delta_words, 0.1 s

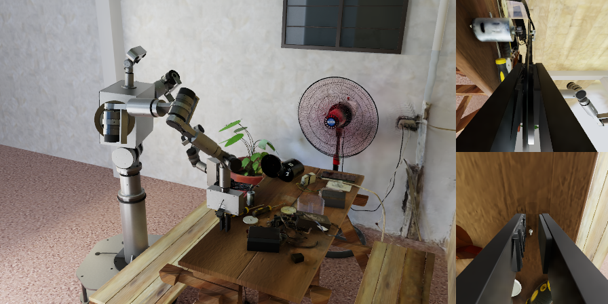R -12 848 1442, 0 100 0, -88 0 48, 14. L 9 780 1730, 59 0 -81, 0 -100 0, 6. Camera 875, 0 34 94, 100 0 0

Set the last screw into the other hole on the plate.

R down 3 tipaway 0 close 1 L right 0 tipaway 0 close 6
